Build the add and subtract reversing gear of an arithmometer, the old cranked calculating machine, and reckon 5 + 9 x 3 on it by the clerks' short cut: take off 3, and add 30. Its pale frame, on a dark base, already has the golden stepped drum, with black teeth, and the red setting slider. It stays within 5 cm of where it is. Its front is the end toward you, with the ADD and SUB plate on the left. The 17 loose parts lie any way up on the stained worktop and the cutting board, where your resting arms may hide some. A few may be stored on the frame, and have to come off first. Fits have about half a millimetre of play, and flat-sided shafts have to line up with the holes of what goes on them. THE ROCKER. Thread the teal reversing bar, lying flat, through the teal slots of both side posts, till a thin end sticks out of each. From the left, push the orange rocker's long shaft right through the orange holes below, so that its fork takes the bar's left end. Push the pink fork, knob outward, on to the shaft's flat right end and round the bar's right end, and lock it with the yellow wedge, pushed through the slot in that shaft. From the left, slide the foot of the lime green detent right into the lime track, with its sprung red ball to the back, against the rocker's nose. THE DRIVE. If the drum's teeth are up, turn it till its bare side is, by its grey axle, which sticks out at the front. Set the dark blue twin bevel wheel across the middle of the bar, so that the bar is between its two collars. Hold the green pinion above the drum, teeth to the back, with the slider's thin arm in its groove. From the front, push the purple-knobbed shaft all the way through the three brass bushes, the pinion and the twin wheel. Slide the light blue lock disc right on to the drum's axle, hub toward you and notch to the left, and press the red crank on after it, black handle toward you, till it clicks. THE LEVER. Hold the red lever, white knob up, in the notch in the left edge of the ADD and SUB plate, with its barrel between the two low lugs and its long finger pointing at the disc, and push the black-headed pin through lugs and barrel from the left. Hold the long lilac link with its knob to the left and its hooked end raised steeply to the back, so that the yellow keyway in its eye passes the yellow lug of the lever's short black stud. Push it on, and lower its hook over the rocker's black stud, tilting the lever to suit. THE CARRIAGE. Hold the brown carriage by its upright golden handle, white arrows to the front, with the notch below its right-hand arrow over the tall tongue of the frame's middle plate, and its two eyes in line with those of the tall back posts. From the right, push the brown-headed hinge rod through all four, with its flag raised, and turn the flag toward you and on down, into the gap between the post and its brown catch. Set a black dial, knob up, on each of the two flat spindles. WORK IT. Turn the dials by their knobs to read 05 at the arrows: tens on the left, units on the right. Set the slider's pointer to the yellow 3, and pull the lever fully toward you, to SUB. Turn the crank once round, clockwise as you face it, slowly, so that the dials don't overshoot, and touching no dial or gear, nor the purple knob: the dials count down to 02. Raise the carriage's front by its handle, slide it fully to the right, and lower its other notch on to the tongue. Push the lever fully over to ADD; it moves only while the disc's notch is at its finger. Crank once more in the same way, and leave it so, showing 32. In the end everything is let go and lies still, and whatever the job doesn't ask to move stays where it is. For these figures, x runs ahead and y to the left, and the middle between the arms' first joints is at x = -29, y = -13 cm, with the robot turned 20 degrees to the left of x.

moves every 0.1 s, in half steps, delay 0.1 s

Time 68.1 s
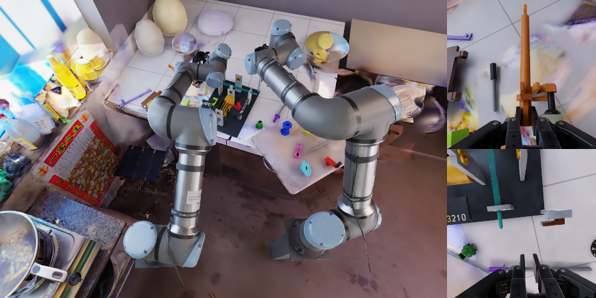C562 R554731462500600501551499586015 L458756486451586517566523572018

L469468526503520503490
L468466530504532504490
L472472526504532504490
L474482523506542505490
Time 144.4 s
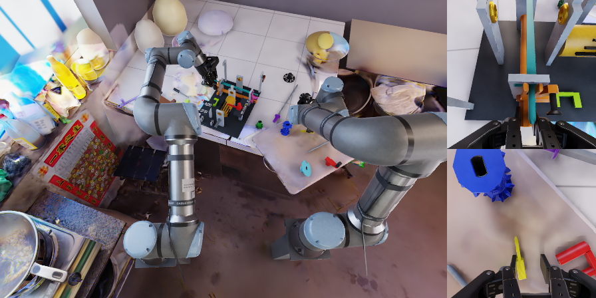C562 R603761416499600500529500596039 L486757482543588481458501409018

R505496512
R503492511
R503486508
R500480497
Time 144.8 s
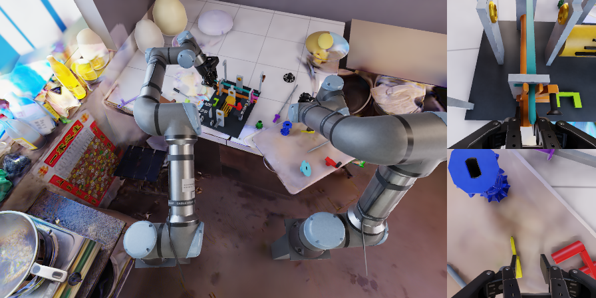C562 R604760417499600500529500596039 L486757482543588481458501409018

R498476487
R494470479
R493470472
R494478476
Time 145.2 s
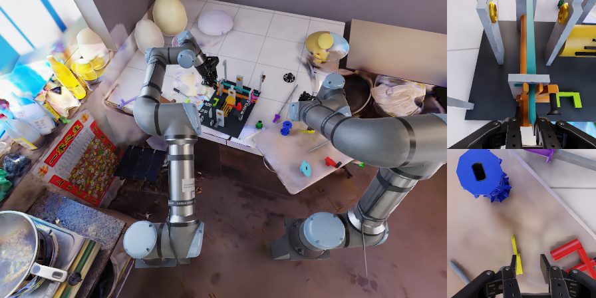C562 R604757416499600500529500596039 L486757482543588481458501409018

R495486482
R498492490
R498496493
R500498497
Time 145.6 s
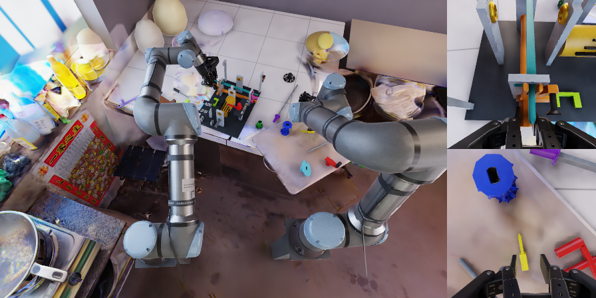C562 R603755414499600500529500596039 L486757482543588481458501409018

hold
hold
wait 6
R491504498498494485485
R481508497495488472485
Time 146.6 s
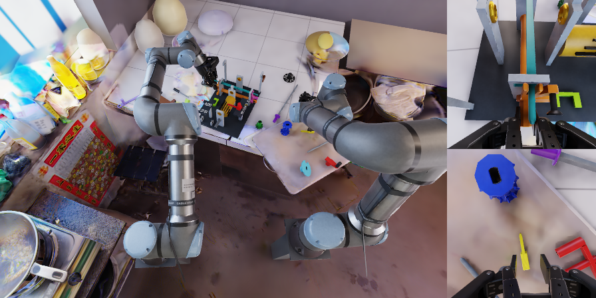C562 R603755414499600500529500596039 L486757482543588481458501409018

R473512497490482459485
R467512495490478451490
R466514496488476447492
R463518497488476447500
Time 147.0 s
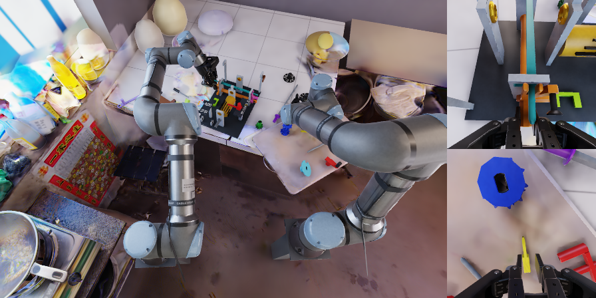C562 R600756413514599497523500597024 L486757482543588481458501409018

R476524497490480457500
R486530498492486469500
R494528500496490480500
R500524500498496490500
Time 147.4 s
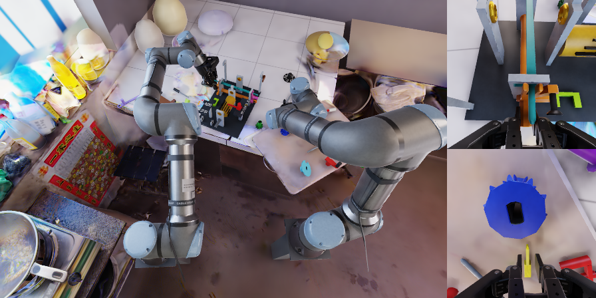C562 R597759413532595495514500599023 L486757482543588481458501409018

R503520497
R504516498
R504514498
R504510498
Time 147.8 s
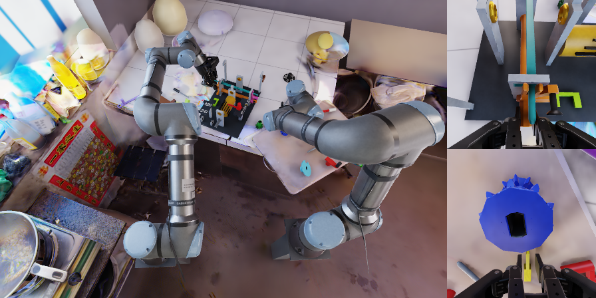C562 R597761413535593495513500599023 L486757482543588481458501409018

R503508500
R501506499500500500476
R501504499500500500476
R501504499500500500476
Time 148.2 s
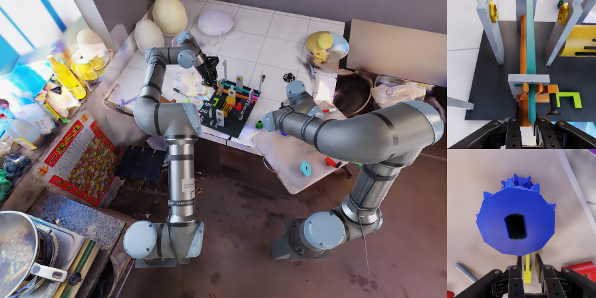C562 R597762413535593495513500599023 L486757482543588481458501409018

hold
R500502500499498499486
R500500500499498499495
R500500500499500499495
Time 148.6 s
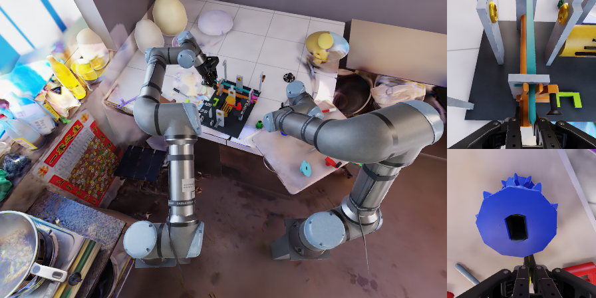C562 R597762413535593495513500599005 L486757482543588481458501409018

R500500500500500500495
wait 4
R500488500
R500476500
R500464500
R499454501
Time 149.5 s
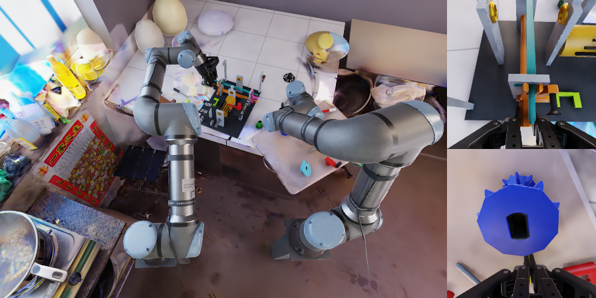C562 R598762413536593495513501599005 L486757482543588481458501409018

R497448503
R499446501
R499456501
R499468501
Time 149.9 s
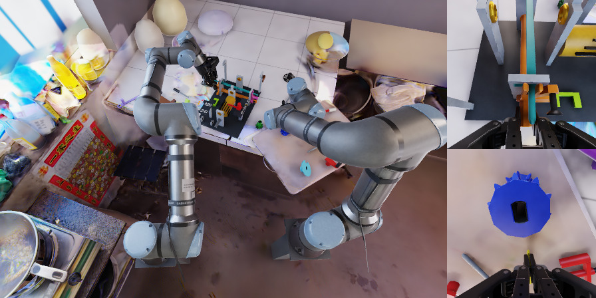C562 R598756413536593495513501599005 L486757482543588481458501409018

R497480503
R497486503
R497492503
R499496501
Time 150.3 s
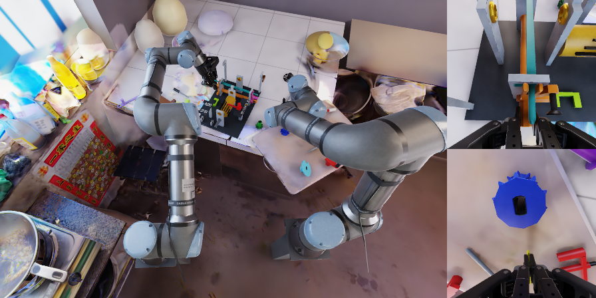C562 R598754413536593495513501599005 L486757482543588481458501409018

hold
hold
hold
hold
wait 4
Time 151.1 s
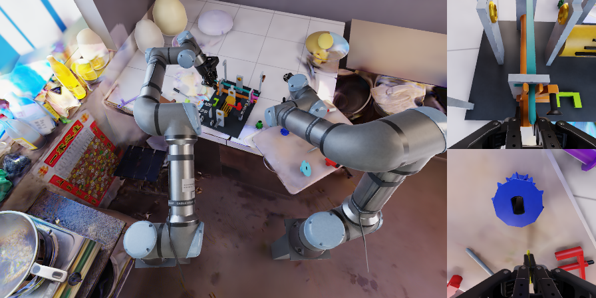C562 R597753413535593496513500599005 L486757482543588481458501409018

hold
hold
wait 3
R500498500488492508495
R503498500477486514495
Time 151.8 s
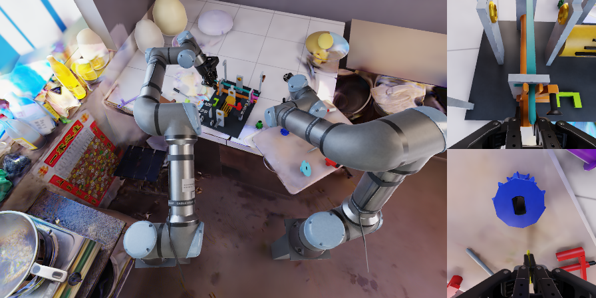C562 R598753413535593495513500599005 L486757482543588481458501409018

R504496501466480523495
R504494501459476528495
R504494501457474531495
R504494501455474532495
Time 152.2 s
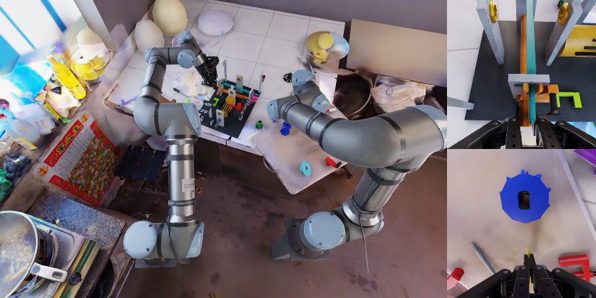C562 R598753413529595486505514599005 L486757482543588481458501409018

R506494500454474534495
R506492500454474534495
R506492500454474534495
R506492500454474534495
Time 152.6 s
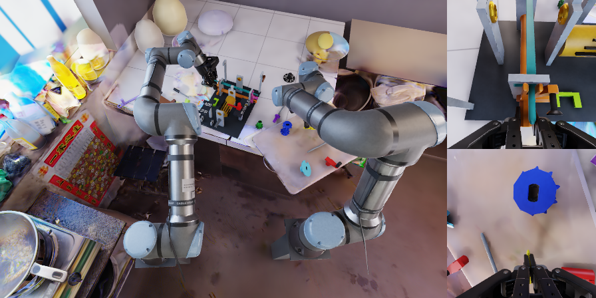C562 R598753412518594470491532594005 L486757482543588481458501409018

R507492501454474534495
R507492501454474534495
R507492501454472534495
R507492501454472534495
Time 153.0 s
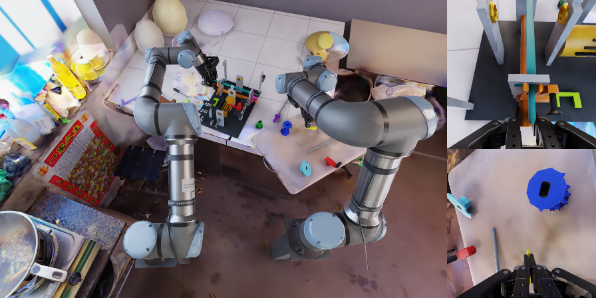C562 R599752412510588453476548584005 L486757482543588481458501409018

R507492501454472534495
R508492499454474534495
R508492499454474534495
R508492499454474534495
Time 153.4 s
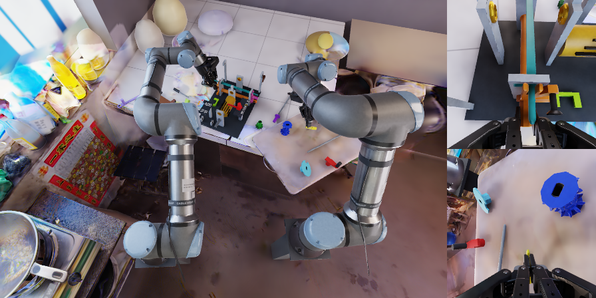C562 R600751412505578438459558570005 L486757482543588481458501409018

R507492501454474534495
R507492501454474534495
R506494500465480525495
R506494500465480525495
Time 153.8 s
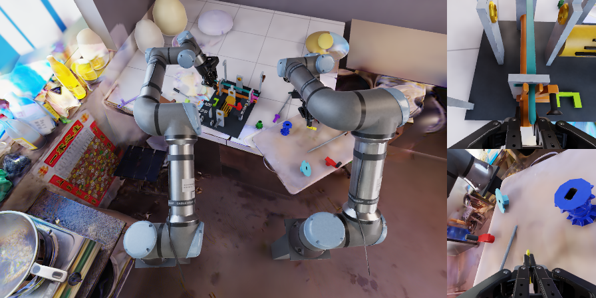C562 R601750412503565424444564553005 L486757482543588481458501409018

R506494500465480525495
R504494501471484520495
R507494501469482523495
R507494501466480526495
